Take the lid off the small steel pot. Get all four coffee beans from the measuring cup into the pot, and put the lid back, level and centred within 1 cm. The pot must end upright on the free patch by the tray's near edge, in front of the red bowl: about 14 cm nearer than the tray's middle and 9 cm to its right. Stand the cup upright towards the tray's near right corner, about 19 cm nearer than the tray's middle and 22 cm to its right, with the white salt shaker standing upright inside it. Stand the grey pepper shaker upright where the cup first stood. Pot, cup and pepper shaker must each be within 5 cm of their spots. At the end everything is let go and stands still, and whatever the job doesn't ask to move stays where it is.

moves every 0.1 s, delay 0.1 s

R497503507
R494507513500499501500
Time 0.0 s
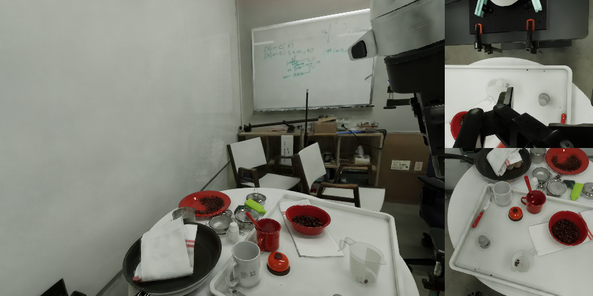C514 R579528330534594504446523419084e672443311

R489513527500498502500
R485519540500497503500
R480526555499496504494
R476531564499495505494
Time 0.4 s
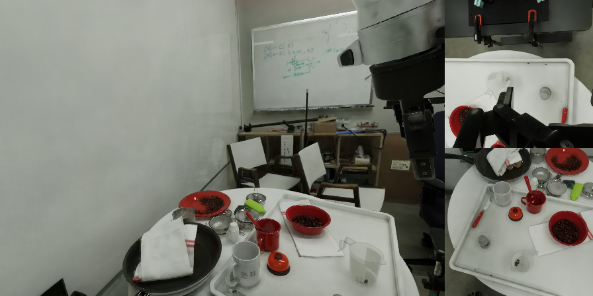C514 R575532337532595505446522419083e669443313

R473535571499494505493
R471537574499493506500
R470538575499492506494
R468537576499492506500
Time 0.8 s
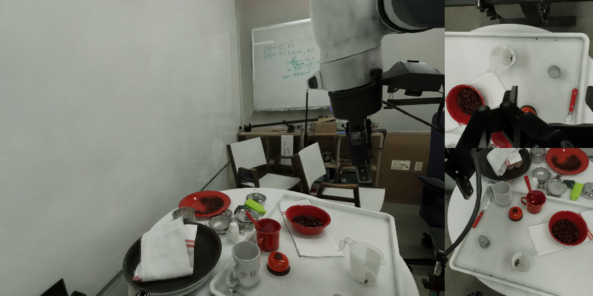C514 R568542357525597505449518416074e661442319

R467536576499492506495
R464535577499492507500
R463535578499491507495
R463536579499491507500
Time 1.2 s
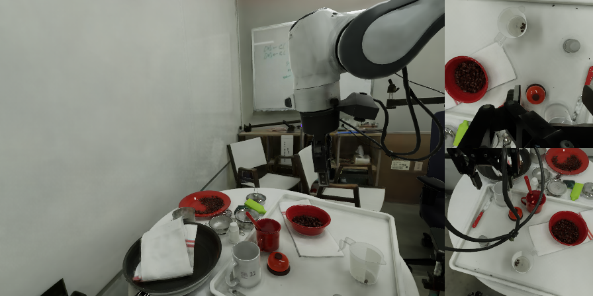C514 R559554379517598506453513413069e650444329

R463536579499491507493
R463537580499491507500
R462537580499491507494
R462538581500491507500
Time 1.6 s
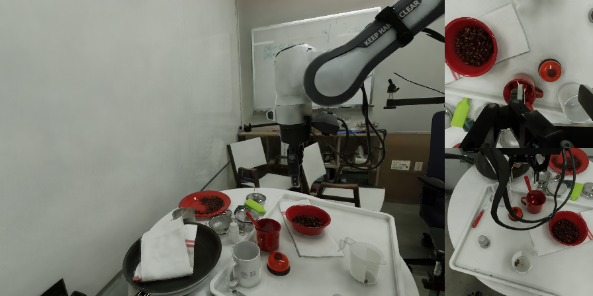C514 R550564401508600506459508409061e638449342

R461538581500491507495
R460539581499492508500
R460540580499492508495
R459541580498492508500
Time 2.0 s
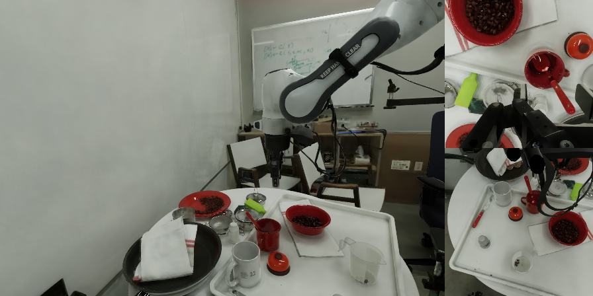C514 R541575424500600506466506406056e628459356

R459546577498493508494
R458550575498493508500
R459555564498494508500
R461559555498494508500
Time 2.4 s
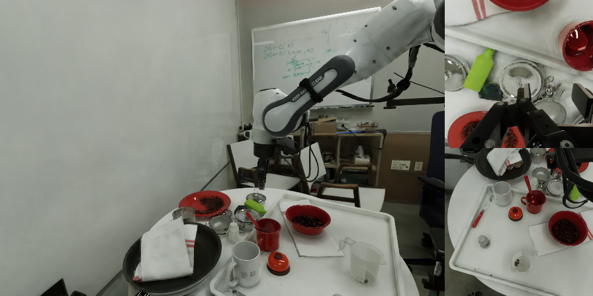C514 R532588445494600505473504404049e620475370

R467556540498496507500
R471551530498497505500
R477538519499498504500
R481526513499499504500
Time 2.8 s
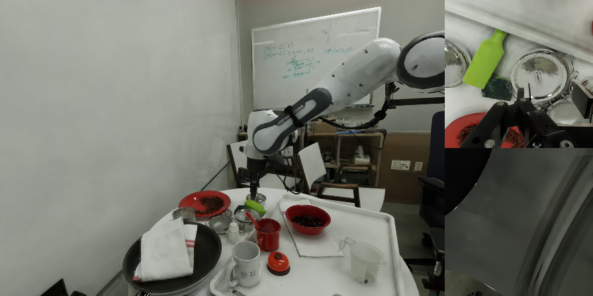C514 R526605455490599504476501403049e614492379

R486513509499499503500
R490504507
R492500505
R494499503
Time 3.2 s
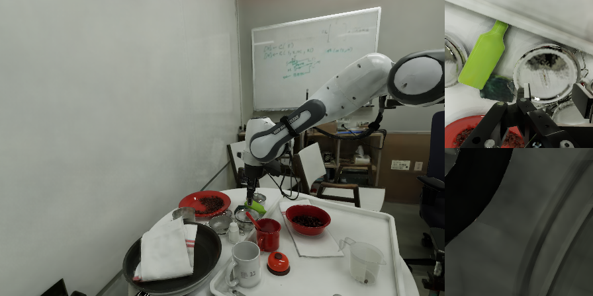C514 R523610457488599504476501403049e613499381

R495499501
R496500501
R497501500
hold
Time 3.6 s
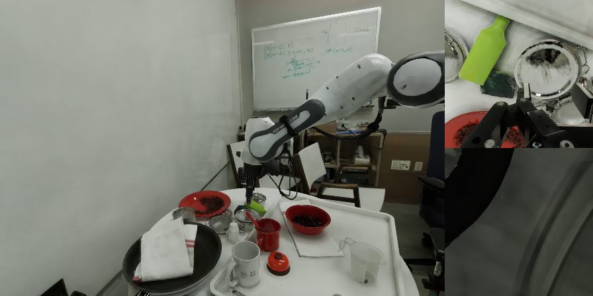C514 R522609458487599504477500403049e613500382

hold
hold
hold
hold
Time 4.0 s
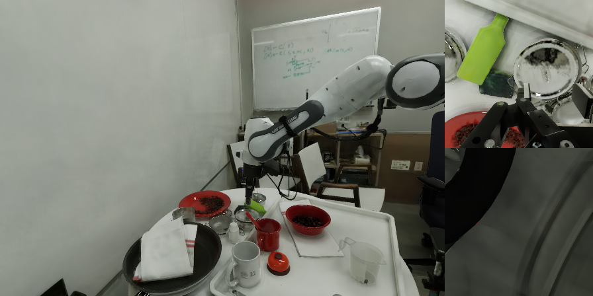C514 R522610458487599503477500403049e612501382

hold
R500503499500496500500
R499506499500492500500
R498510499500486500500
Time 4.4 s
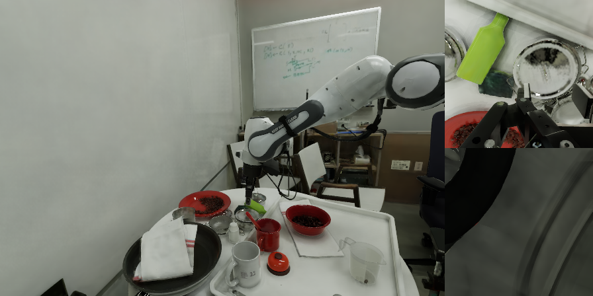C514 R522610458487599502479499402049e612502382

R497513500501482500500
R496519502501480500500
R496523503501480500500
R496526505501485500500
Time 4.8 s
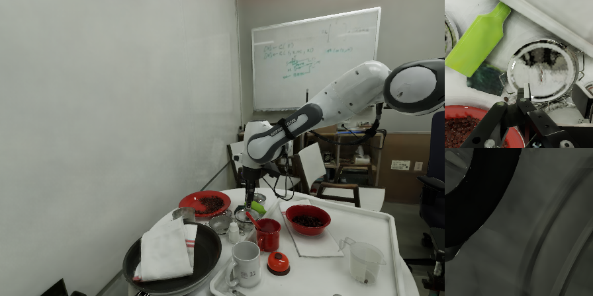C514 R520613456486599500494499400049e612504383

R496528506502491499500
R497524507502496499500
R497518506502498499500
R498510506503499499500
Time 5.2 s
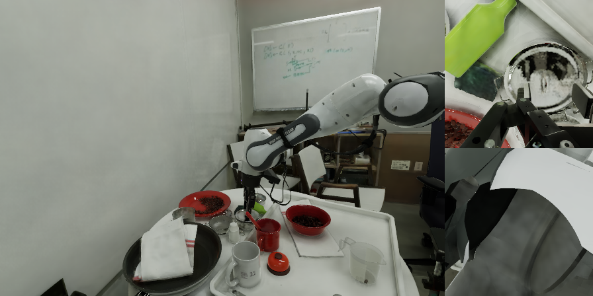C514 R519621456486599497505497400049e611512384

R499504505503499499500
R499500505503499499500
R499499504503499499500
R500500504503499499500
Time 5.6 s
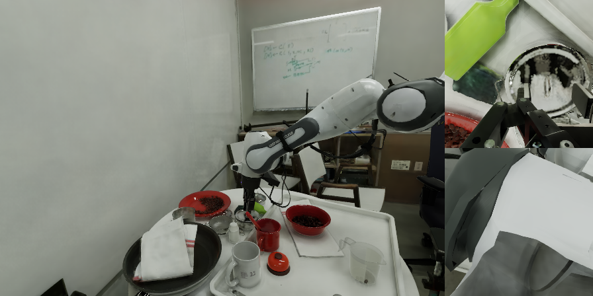C514 R519623457485599497506498400049e611515384

R500501503503499498500
R500501502
hold
hold
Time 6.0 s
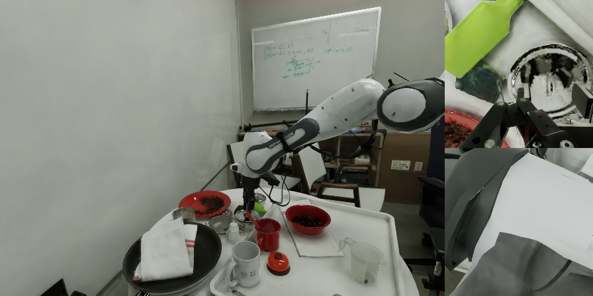C514 R519623457486599498508499400049e611515384

hold
hold
hold
hold
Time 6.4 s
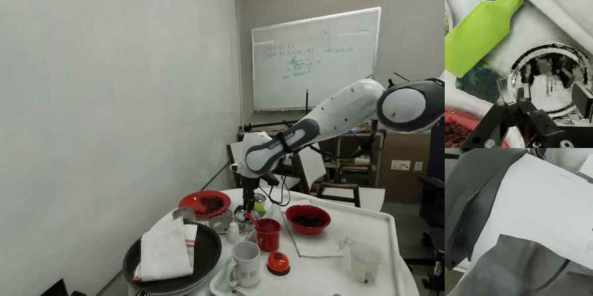C514 R519623457487599499507500400049e611515384

hold
R500500501500500500460
R500500501500500500460
R500500501500500500460
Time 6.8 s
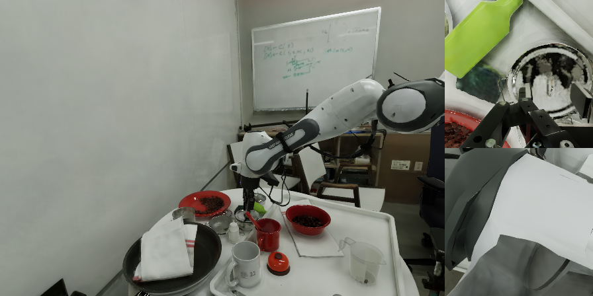C514 R519623457487599499506500400041e611515384

R500500500500500500464
R500500500500500500473
R500500500500500500482
R501500500500500500491
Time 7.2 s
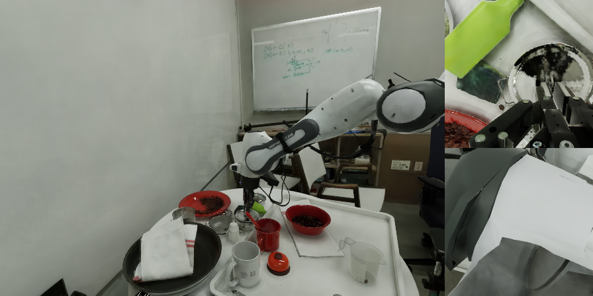C514 R519623457487599499506500400006e611515384

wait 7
R501492500
R501483500
R506468500
R512453499
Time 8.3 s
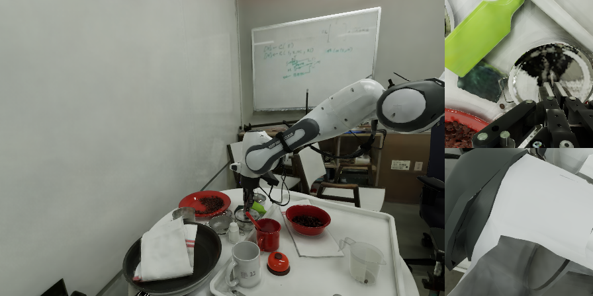C514 R519622458486599500506501400003e611514384

R537454496
R562459492
R585473488
R599484483497499499497
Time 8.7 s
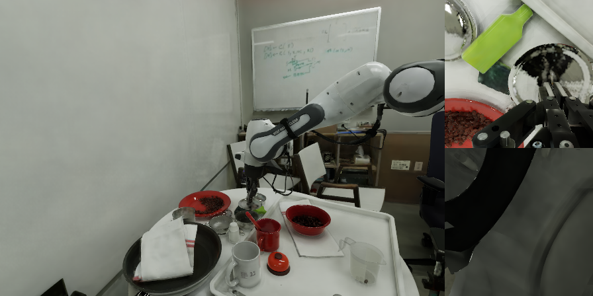C514 R526611462486599502505503400003e616503385

R604490478497498500497
R603491474497497501497
R600490472497497501497
R596489471497497501497
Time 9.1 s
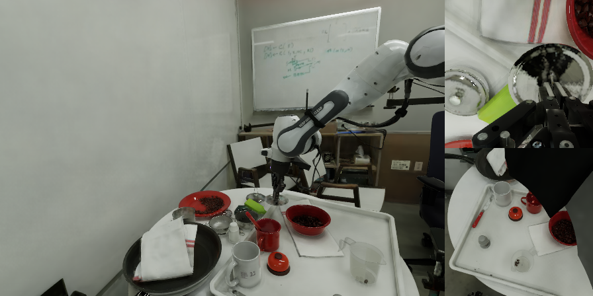C514 R555611464488599501504502400003e630486386

R594488472498497502497
R592487474499498502497
R590493475499498502497
R588499477499498502497
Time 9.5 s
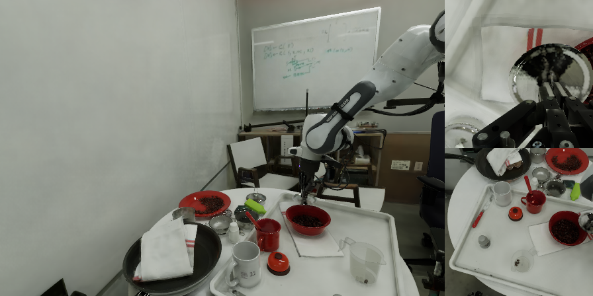C514 R584611462488599500504501400003e643475385

R569519478499497502497
R551536481499497502497
R525543483500497502497
R507545488500498502497
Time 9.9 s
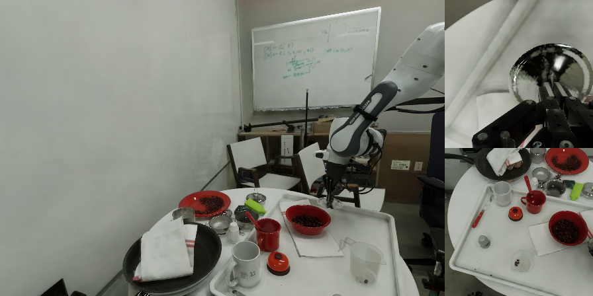C514 R607617459488599499504500400003e653473386

R497536492500497502497
R495528496500497501497
R495517500501497501497
R496510503501497501497
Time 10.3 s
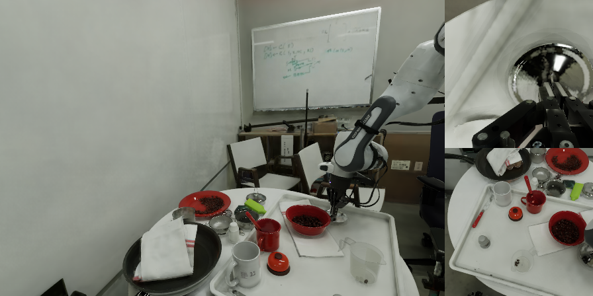C514 R609629456487599498504499400003e653478390

R496505504501497500497
R497502503501497500497
R498500503501497500497
R498500501501497500497
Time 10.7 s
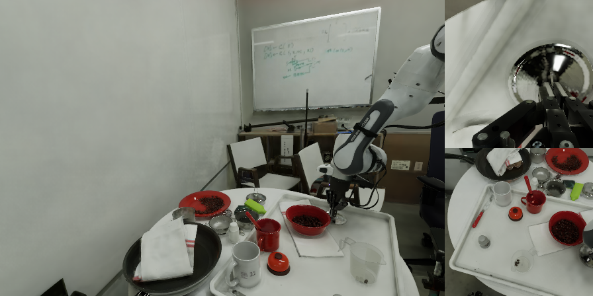C514 R608631456486599498504499400003e653480391

R498500501501497500497
R498500501501497500497
R498500501
hold
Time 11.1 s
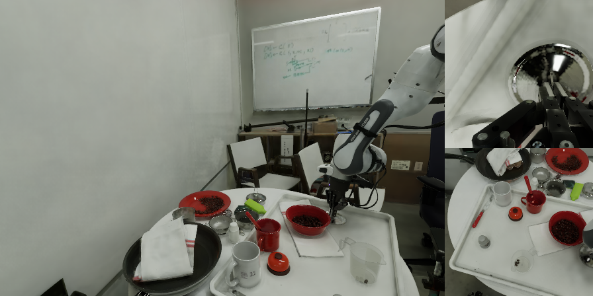C514 R608631457486599499505499400003e653480391

hold
hold
R500500500500500500520
R500500500500500500520
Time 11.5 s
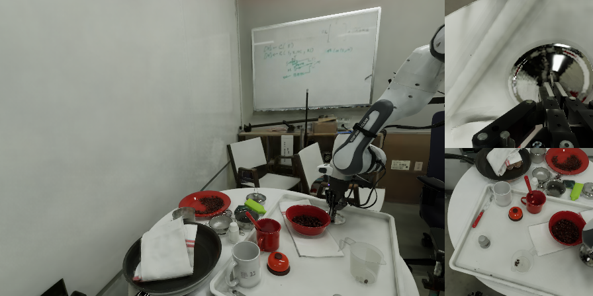C514 R608631457486599499507500400004e652480391

R500500500500500500518
R500500500500500500509
hold
hold
